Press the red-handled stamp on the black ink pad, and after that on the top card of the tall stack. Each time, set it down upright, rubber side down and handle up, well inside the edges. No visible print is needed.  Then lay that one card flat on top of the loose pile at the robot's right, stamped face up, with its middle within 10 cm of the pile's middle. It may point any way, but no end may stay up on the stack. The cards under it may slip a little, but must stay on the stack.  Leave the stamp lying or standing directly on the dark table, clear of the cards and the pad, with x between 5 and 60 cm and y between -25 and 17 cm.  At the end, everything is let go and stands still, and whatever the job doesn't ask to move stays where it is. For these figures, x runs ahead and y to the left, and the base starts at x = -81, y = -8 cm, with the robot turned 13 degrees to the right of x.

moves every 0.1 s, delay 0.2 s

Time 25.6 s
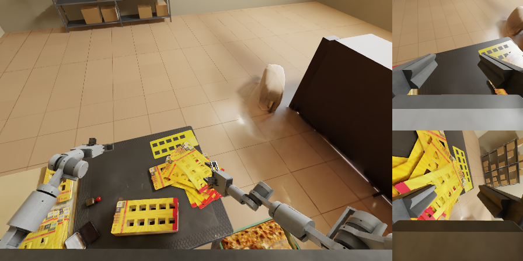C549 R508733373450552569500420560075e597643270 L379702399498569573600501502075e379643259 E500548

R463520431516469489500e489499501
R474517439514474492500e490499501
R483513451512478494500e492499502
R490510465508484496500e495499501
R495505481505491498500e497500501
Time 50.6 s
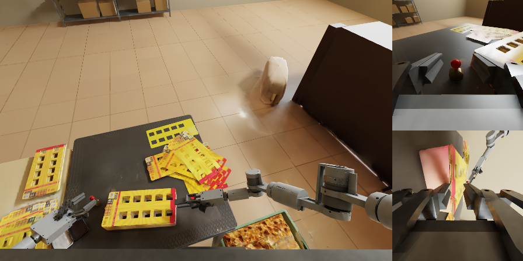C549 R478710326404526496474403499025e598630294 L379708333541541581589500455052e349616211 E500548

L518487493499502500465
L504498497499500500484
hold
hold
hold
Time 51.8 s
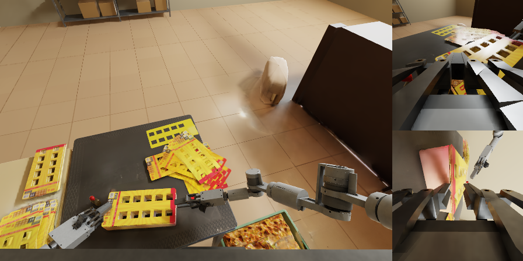C549 R478710326404526496474403499025e598630294 L406706323550542576584500445000e354614204 E500548

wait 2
L501502500
L500503500
L500504500
L500504500
L500503501
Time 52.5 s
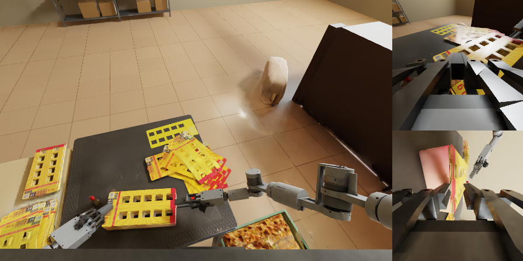C549 R478710326404526496474403499025e598630294 L406707322550542576584500445000e355615204 E500548

Re496503492 L500504500501500499500
Re496503491 L500504500
L500504501
L501504501
L501503500
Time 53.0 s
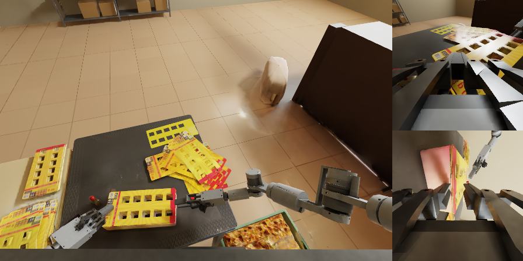C549 R478711325404526496474404499025e598631292 L406709323550541576584500445000e356616205 E500548

L500503500
L500504500
L500504500
L500503500
L500503500
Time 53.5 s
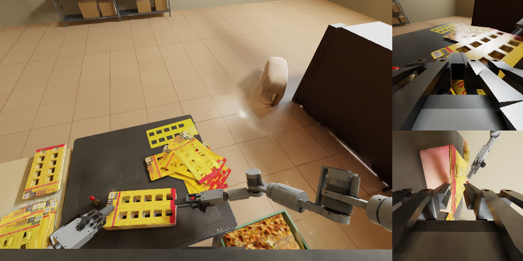C549 R478710326404526496474403499025e598631292 L406711323550541576584500445000e356617206 E500548

L500504499
L500503500
L500503500
L500504500
L500500500
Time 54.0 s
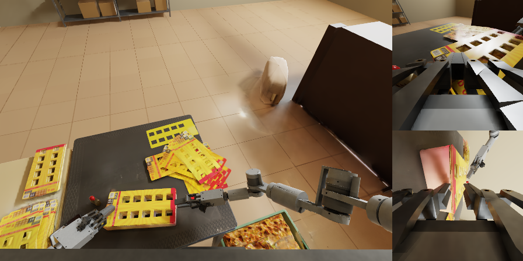C549 R478710326404526496474403499025e597631292 L406712323550540576584500445000e357618207 E500548

L500500500
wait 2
L503501500
L506502500
L509501500
L511501500
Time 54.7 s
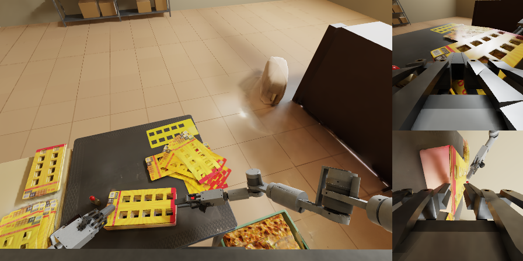C549 R478710326404526496474403499025e597631292 L406712323550540577584500446000e358618207 E500548

L512501500
L512501501
L508501500
L507501500
L508501500
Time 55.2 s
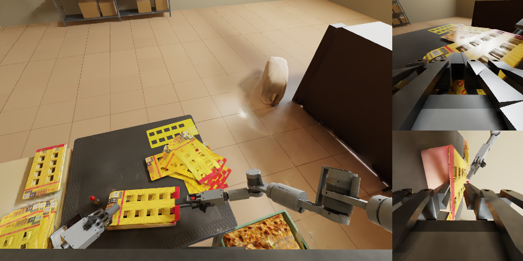C549 R479711326404527496473404499025e597631292 L412712324550540577584500446000e361619207 E500548

L509501500
L506501500
L504501500
L505501500
L506502500
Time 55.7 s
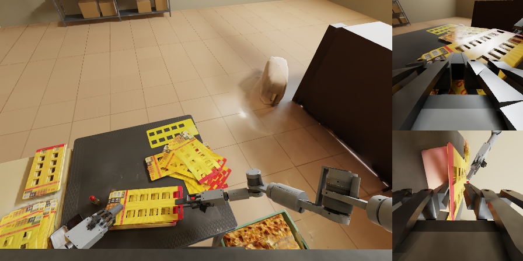C549 R479711326404527496473404499025e598631292 L415712324550540577584500446000e363620206 E500548

L504501500
R502500500 L502501499
R504500500
R505501500e501502496 Le494500503
R504501500e500501496 Le494499503
